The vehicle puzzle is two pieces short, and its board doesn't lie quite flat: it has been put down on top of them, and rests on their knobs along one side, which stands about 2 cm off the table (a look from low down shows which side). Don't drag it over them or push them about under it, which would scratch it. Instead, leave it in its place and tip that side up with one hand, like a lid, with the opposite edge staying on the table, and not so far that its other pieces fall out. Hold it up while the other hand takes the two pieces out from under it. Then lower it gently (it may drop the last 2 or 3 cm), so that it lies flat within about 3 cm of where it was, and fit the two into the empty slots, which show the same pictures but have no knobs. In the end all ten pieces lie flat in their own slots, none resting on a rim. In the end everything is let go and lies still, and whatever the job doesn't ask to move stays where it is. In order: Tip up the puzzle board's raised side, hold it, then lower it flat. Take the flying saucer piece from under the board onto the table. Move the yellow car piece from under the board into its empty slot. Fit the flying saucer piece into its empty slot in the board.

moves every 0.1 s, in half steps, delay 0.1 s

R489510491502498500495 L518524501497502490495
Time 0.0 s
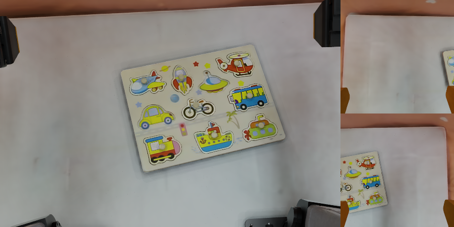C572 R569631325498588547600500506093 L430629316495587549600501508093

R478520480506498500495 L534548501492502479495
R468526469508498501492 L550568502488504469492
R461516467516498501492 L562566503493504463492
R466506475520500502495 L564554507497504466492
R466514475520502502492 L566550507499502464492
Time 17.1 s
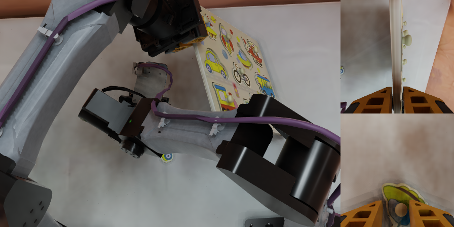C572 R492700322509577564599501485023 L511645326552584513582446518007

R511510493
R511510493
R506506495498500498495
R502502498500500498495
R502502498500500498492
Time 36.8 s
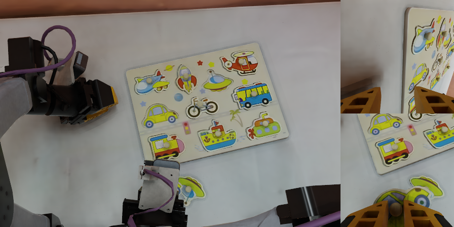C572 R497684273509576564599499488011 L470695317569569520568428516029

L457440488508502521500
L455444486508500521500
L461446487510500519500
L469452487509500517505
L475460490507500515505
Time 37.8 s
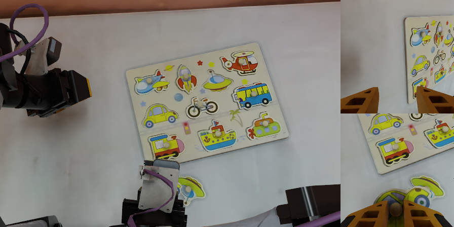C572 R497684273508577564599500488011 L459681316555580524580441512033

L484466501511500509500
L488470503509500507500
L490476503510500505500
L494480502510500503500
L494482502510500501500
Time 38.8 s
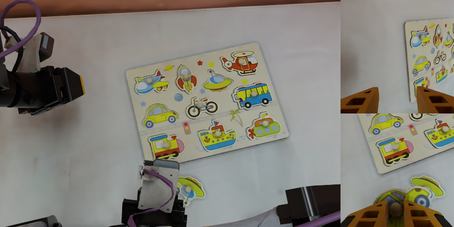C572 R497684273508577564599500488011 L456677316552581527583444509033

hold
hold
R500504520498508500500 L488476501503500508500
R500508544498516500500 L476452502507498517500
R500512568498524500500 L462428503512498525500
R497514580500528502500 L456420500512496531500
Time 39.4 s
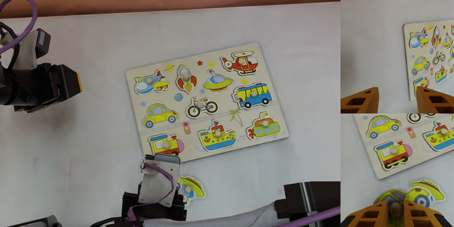C572 R498685277512577563598499483011 L455672316549582530584447508033

R491510565500522504500 L460440493506496529500
R483508567500520506500 L467460489500498526500
R474504572501522508500 L467470487498498524500
R471502582501526508500 L467468491500496522500
R473504590503528508500 L474476494501496518500
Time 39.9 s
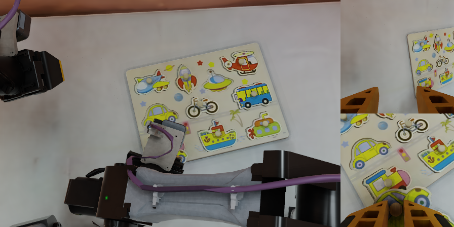C572 R500689291526577559593496464011 L449660317536586536591459506033

R477504588503528508500 L482488495501498512500
R479502583503524508500 L490500497497498508500
R479496559503516506500 L492502499498498506500
R480498549503514506500 L492502501
R480500543503512506500 L492502503
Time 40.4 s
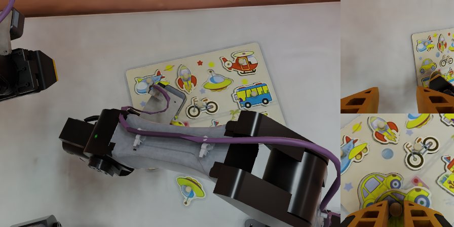C572 R500692307536577553585497448011 L447657315532588536593463506033

R482502543504512504500 L494500503
R487502541504512504500 L496500504
R485498535504512504500 L498500504
R486500525504508504500
R485502517503506506500
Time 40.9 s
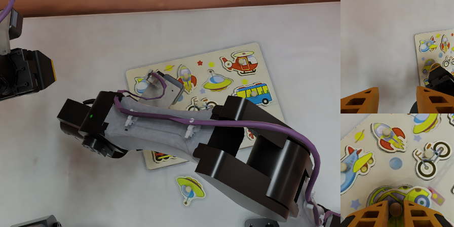C572 R499695312539577551582497443011 L446657316530588536594465507033

R489506511504506504500
R489510511503506506500
R489512511503506506500
R489508511505506506500
R489504509503506506500
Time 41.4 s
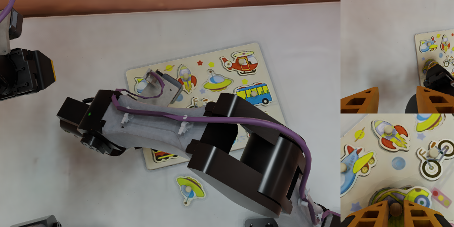C572 R499697313540577550581496442011 L446657316530588536594465507033

R491502509503506506500
R491500507503506506500
R491498507503506506500
R491498507503506506500
R491498507504504504500
R491496507504504504500
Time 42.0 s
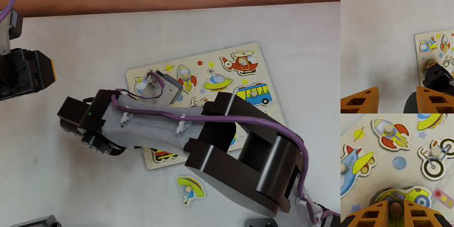C572 R498698314540577550581497441011 L446657316530588536594465507033

R492496505
R494496503
hold
hold
hold
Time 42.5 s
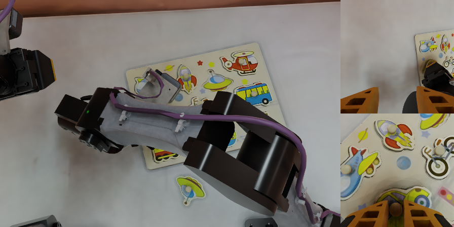C572 R497697314539577550580499439011 L446657316530588536594465507033

hold
R502504500
R502508502
R504510502
R504512500
R504512500
R506512498
R508510497
R508508497
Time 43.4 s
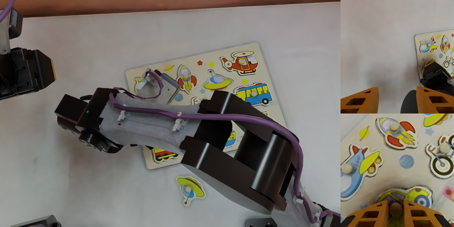C572 R496698315538577551579501439011 L446657316530588537594465507033

R508508497
R510508497
R510508497
R510508497
R508506497
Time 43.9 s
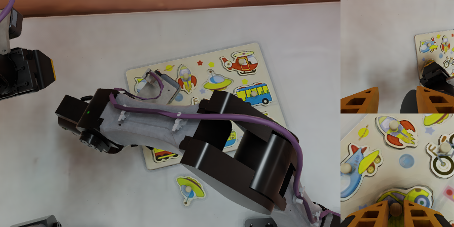C572 R497699315538577551579500439011 L446657316530588537594465507033

R504506498
R502504500
R500504500
R500504500
R500504500
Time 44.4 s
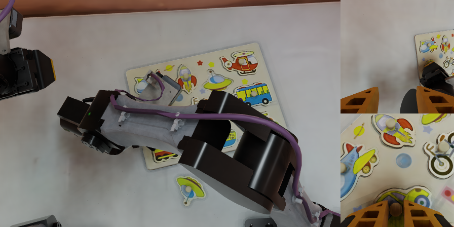C572 R497700314539577550579500439011 L446657316530588537594465507033

R502504500
R500506500
hold
hold
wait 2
R500502500500498500518
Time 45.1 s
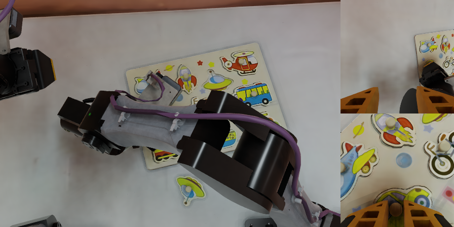C572 R497701315539577551579500439011 L446657316530588537594465507033

R500502500498498500518
R498496502500498502512
R492492503502500506500
R492474503502500506500
R492454503502500506500
R494426503502500506500
R494396503502500506500
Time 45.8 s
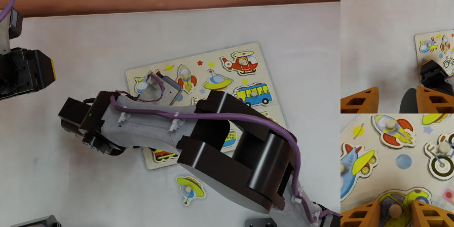C572 R498700315540576551580499439028 L446657316530588537594465507033

R494396503502500506500
R508382503501494508500
R526378500498486506500
R536378501496484504500
R554386500494480502500
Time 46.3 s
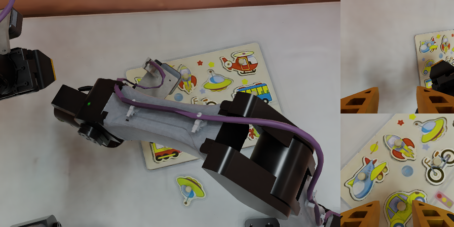C572 R497690316537577552581502441028 L446657316530588537594465507033

R570404498490476497500
R581418495488476495500
R581422497488474497500 L513506493498504502500
R577426496490472501500 L525514484498506504500
R575432494490470501500 L534520477496506506500
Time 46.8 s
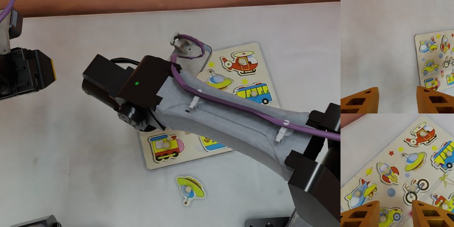C572 R510673319531578554587500450028 L447658316530588536594465506033

R571432496492470505505 L541526467495506510500
R564434499491468507505 L541522463497504514500
R560436503493468507500 L541522463499504516500
R556438503493468509500 L543526459497504518500
R554438500495468510500 L546532458497502518500
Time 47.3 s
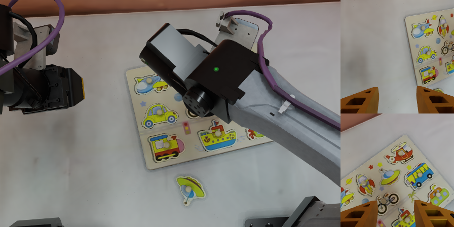C572 R528663320526581553592496461033 L458664309531591528595468500033

R556440499495466510500 L548536456496502520500
R535452495497472508500 L526524472499498516500
R533452495497470508500 L524522476501496516500
R534452497495468508500 L530526474501496516500
R548442498497468510500 L545534462499502518500
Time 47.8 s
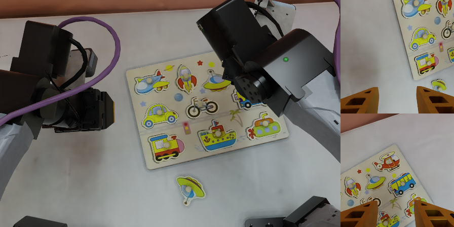C572 R540656322520584551596494471033 L469670302526594520596474495033

R537440495501472510500 L531524470499498516500
R526430496505470512500 L528524476501496516500
R524426500505468512500 L532528475501496516500
R534420503507468513500 L545540464497500518500
R522428498509472513500 L530536474497498516500
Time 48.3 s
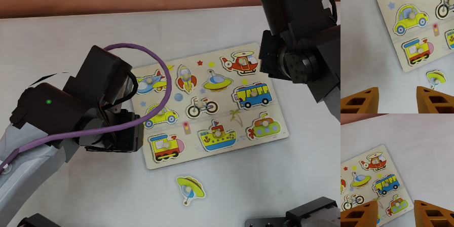C572 R552652323516587546598493480033 L481675293522597514597480488033

R510430495509472513500 L528536478499496518500
R508434495509472511500 L532536477499498518500
R512430497511474511500 L547542468498502520500
R508440499511478511500 L532536477499498516500
R492450497511480511500 L532534481501498516500
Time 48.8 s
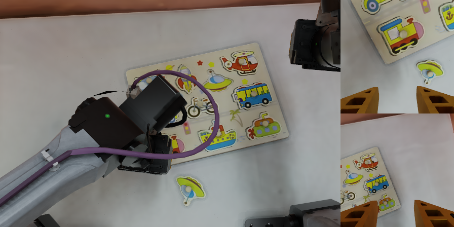C572 R560646324511588545599494487033 L492682285515599506598486483033

R480458496511482511500 L536532479501498516500
R478460498513486511500 L546538472501502518500
R480460500515490509500 L538524483503502514500
R482458503515492509500 L539514493505500508500
R484458503515492509500 L536508499507498507500
